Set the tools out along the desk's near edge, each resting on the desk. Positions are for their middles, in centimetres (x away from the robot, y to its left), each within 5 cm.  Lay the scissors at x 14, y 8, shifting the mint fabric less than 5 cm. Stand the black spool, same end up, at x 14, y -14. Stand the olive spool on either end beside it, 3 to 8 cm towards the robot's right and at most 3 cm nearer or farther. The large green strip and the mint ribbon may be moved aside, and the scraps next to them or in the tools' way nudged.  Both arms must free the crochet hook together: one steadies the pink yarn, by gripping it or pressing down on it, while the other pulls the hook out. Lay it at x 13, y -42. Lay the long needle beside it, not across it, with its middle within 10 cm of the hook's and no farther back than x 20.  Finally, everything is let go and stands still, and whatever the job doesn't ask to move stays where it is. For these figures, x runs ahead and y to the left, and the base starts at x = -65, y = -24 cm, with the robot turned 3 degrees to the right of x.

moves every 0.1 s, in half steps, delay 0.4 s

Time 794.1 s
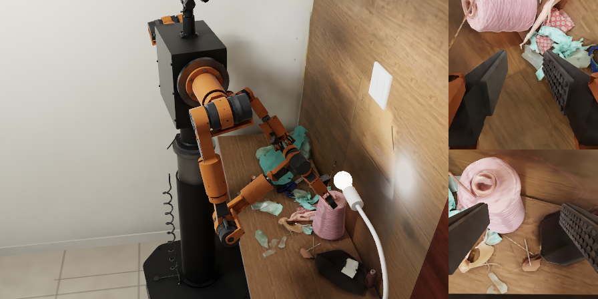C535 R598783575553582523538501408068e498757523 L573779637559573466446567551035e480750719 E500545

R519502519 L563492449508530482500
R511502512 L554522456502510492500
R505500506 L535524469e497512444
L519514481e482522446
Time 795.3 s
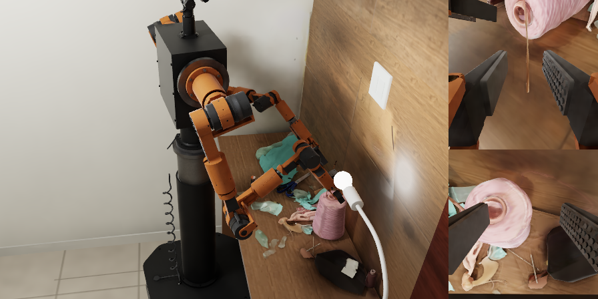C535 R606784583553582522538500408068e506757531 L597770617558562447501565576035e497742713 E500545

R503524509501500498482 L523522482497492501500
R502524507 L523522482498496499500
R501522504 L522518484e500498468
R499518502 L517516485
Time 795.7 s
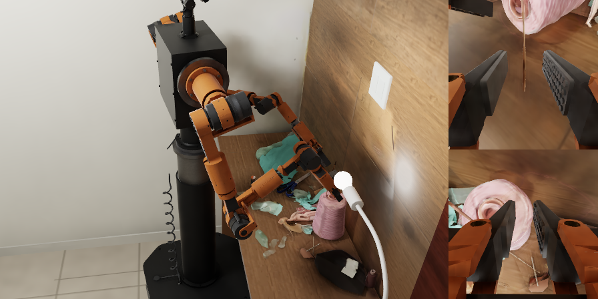C535 R607786584553582522538500408011e506757531 L601773616560562450497565576035e495743708 E500545

R500512500 L511512491
R500508500 L508506494
L503502497
hold
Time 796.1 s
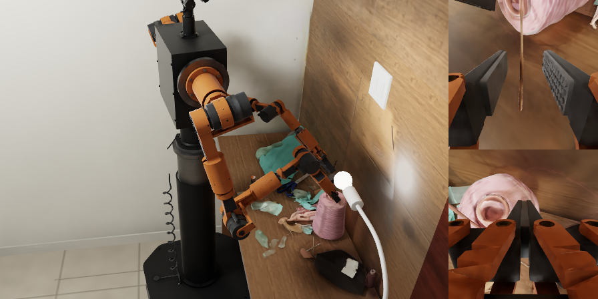C535 R607791586553582522538500408000e504758531 L605778613562562452494565576035e494743700 E500545

hold
hold
hold
R501504498
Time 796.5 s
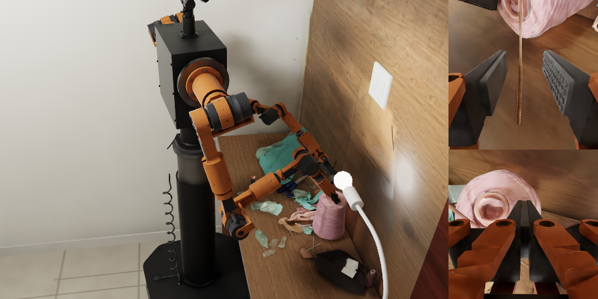C535 R607792586553582523538500408000e503758531 L606780612562562452494565576035e494743698 E500545

R501506498
R500508500
R500508500
R500508500
R500508500
R499508502
R500504500
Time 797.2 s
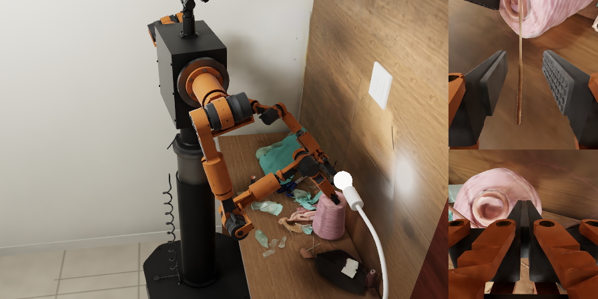C535 R607794586553581523538500408000e503758530 L606780612562562452494565576035e494743698 E500545

R500504500
R500506500
R498506499
R498504499
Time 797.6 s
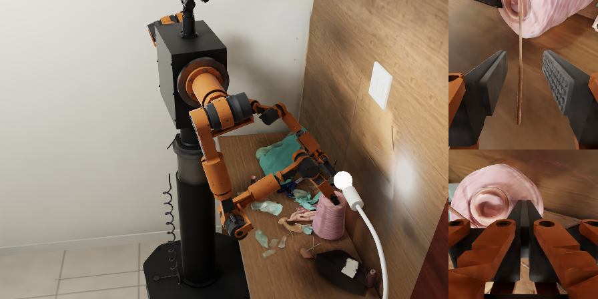C535 R607795586553582523538501408000e502758530 L606780612562562452494565576035e494743698 E500545

hold
hold
hold
hold
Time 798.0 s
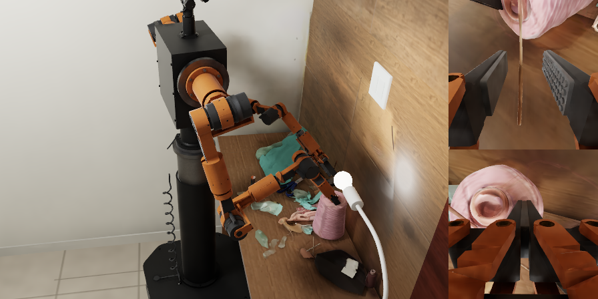C535 R608795586554581523538501408000e502758530 L606780612562562452494565576035e494743698 E500545

hold
hold
hold
L500500500500500500465
L500500500500500500465
L500500500500500500479
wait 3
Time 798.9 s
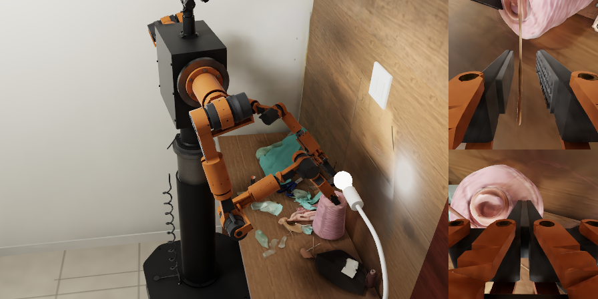C535 R608795586554581523538501408000e502758530 L606780612562562451494565576012e494743698 E500545

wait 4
L503496505
L504492508
L506486514
L510478522
R498502499 L513474525
